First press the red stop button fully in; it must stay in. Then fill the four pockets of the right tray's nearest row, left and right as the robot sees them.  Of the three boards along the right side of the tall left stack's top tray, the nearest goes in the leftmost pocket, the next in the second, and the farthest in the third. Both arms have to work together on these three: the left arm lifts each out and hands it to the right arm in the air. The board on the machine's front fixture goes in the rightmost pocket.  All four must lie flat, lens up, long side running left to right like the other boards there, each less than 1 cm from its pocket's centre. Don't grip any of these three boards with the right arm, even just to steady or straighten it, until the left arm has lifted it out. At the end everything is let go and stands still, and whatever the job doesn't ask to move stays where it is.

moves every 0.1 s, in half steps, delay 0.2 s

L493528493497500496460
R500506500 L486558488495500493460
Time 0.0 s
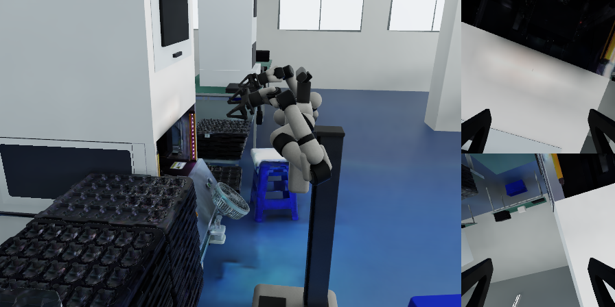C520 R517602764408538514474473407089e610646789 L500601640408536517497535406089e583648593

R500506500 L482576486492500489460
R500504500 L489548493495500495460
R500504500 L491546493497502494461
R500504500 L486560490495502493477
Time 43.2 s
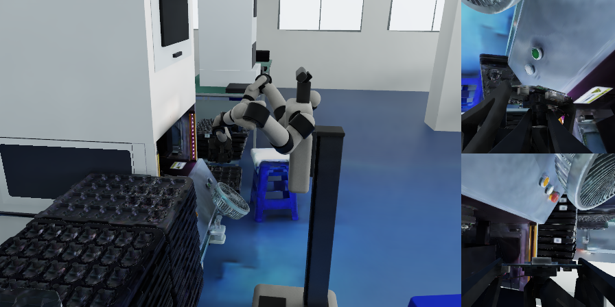C520 R485679698461550422590504457069e548602785 L486676701478587544403487479013e527600612

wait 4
L498500498500500500514
L498500500500500500514
L498500500500500500512
hold
hold
hold
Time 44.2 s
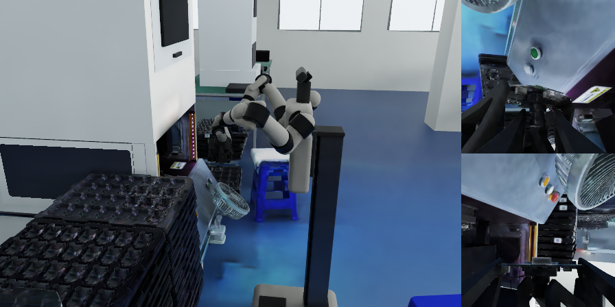C520 R485679698461549422590504457069e548602785 L485676701478587544403486479025e527600611

hold
R501502510 L505478481500498500515
R503504518 L509456462500498500515
R505514534500506498490 L504448443502490500525
R508518543500510498490 L497458438504484499518
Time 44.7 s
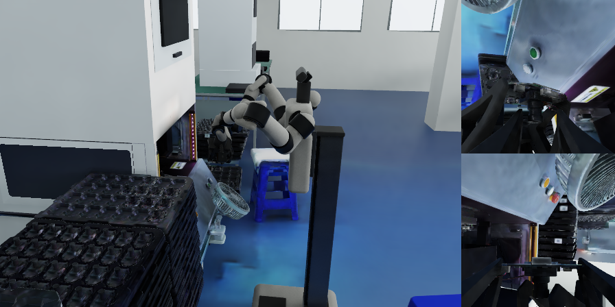C520 R485680701460550423590504456069e550603786 L486671696477587543404486477042e531600607

R510518541502512498490 L498468442502482500510
R509518545502514500490e525500519 L495474440504478497500
R510520553502516500490e529500520 L491474435504474499500e544544455
R508522553502518498490 L487478435504474499500e543550460
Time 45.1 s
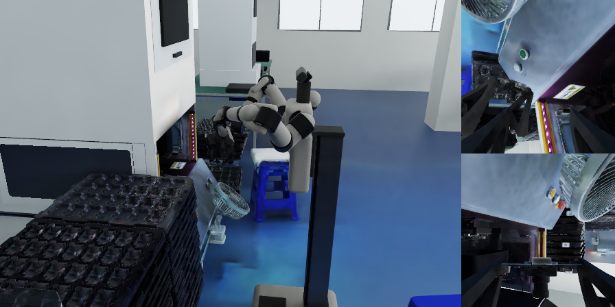C520 R487685710454552428585502447069e555604790 L484664684471586541408486463055e539604599

R507518549502516500490 L489478437506474499500
R506522556502518500490 L484478432506470499500
R508522553502518498490 L485476436504472501500
R509520551502518498490 L485472437504474501500
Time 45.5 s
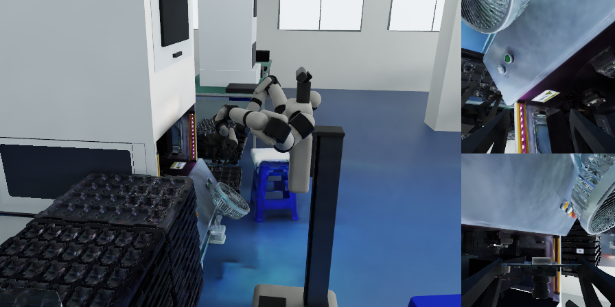C520 R489691722446553435577501437069e561606794 L482660671464585538416488447055e547611592

R508520555502518498490 L482470434504472501500
R506522554502518498490 L483472436504472501500
R505520552502516500490 L485472436504474501500
R504522556504518499490 L484470434506472501500
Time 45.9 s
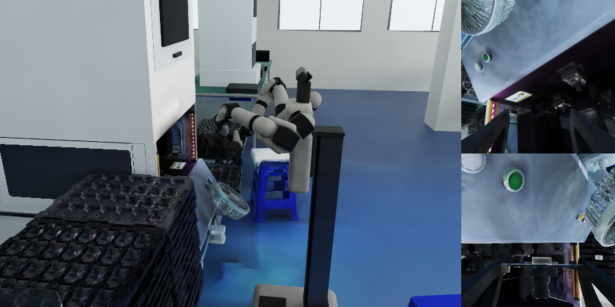C520 R492696731441555441570499428069e567609797 L479656660458585533426489433055e553616589

R504520554502518500490 L483472436506474501500
R502516554502516502490 L485474437504474501500
R503520560504518499490 L486472433504472499500
R502522556504518499490 L487472437504474499500
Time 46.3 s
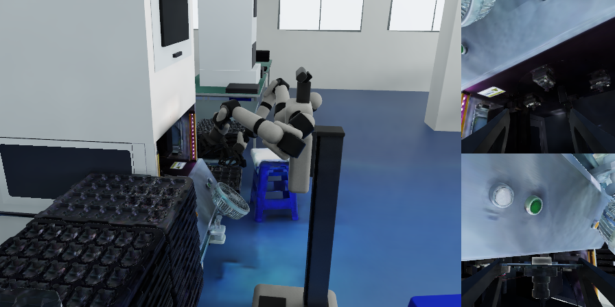C520 R494701741435557449561498421069e572610799 L476652648452584527440491421055e557621587

R502520556502518500490 L485472437504474501500
R505522560502518500490 L487474435504474501500
R506524558504518497490 L487474435504474501500
R504522556504516499490 L487472437504474501500
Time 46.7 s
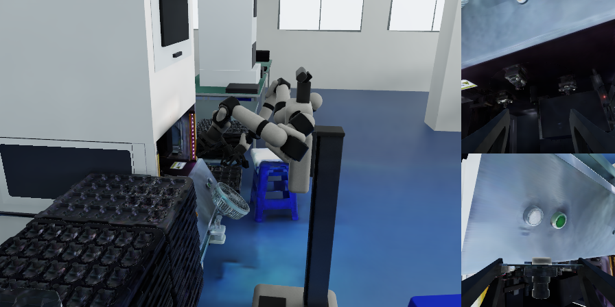C520 R496707753430559459549497413069e573610799 L472647634448583520456494410055e559623587

R504522558502518500490 L487472435504474499500
R506524558502518498490 L487474437504474501500
R510526555501518496490 L483478438504474501500
R509528559501520496490 L481480436504474499500
